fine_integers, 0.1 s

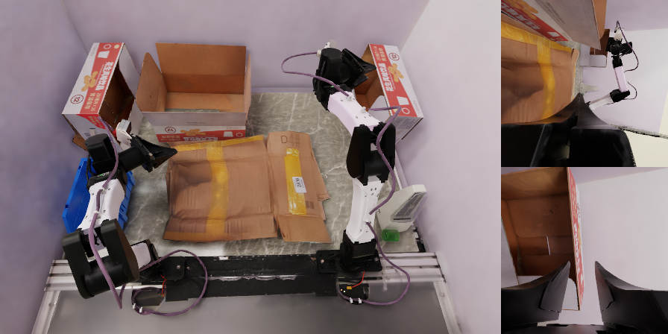R 546 -398 287, 56 -82 -9, -8 -16 98, 48. L 297 232 214, 65 -73 -22, 3 -26 97, 0. Camera -191 45 943, 50 -6 -86, -5 -100 4
54565,-39796,28747,16475,3730,5654,4783,29722,23171,21386,17546,5269,6262,0

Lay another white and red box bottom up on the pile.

54673,-41091,27017,16133,4122,4736,4776,29722,23171,21386,17564,5285,6256,0
